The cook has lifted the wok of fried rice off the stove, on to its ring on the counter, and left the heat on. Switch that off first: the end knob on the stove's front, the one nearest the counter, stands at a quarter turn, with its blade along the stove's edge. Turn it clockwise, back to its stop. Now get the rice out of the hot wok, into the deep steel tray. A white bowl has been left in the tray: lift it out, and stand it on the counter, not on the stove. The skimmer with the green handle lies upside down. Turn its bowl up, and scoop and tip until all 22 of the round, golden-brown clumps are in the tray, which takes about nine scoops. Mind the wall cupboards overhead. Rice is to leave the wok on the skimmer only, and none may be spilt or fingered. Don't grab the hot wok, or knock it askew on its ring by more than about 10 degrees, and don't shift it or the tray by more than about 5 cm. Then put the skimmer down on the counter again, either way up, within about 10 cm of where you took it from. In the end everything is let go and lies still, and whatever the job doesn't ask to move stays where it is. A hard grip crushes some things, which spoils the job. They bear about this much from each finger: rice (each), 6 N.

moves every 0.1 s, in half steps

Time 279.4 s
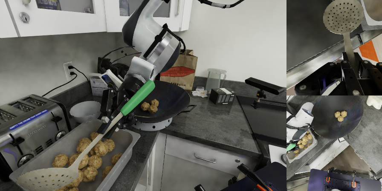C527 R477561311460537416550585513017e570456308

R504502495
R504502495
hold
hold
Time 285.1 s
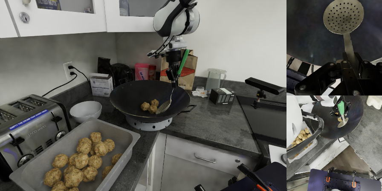C527 R541574411512598483560507580017e574461320

R512542522514500502490
R509534528518500510490
R505528526519498512490
R501524523518498516490
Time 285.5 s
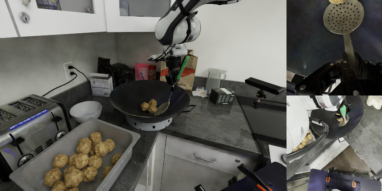C527 R540580415508599490559504581017e574462321

R498520520515498519490
R497520516515498521490
R495520515514498523490
R492520512513498525490
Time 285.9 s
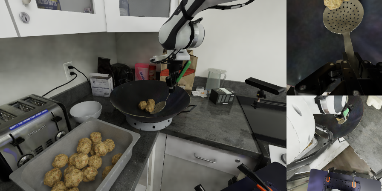C527 R539584418497600497558504581017e575462321

R491520510513498525490
R485518508513496525490
R483518508512496524490
R479518506511496526490
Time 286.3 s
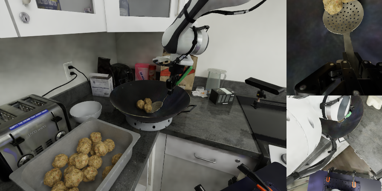C527 R537587420485599502556507582017e576462321

R475518507509498528490
R472518510510496528490
R471516512510496530490
R469512514510496530490
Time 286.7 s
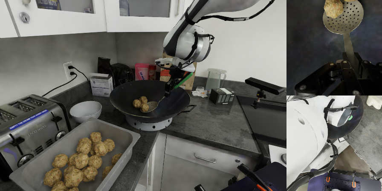C527 R533591420471596505554512583017e578463323

R469510514508498529490
R475504513506498523490
R475500513506498521490
R475498513505498518490
